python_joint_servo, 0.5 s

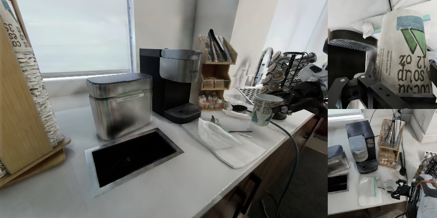R joints 3 -6 -46 -148 66 114 -141, 428 -119 138, 55 69 -47, -78 62 -1, 82. Camera 270 487 329, 74 -53 -42, -57 -82 4
arm.servo_j([0.046, -0.113, -0.795, -2.583, 1.159, 1.989, -2.463])
arm.gripper.move(0.082)

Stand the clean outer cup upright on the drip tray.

arm.servo_j([0.154, -0.009, -0.697, -2.505, 1.397, 2.072, -2.433])
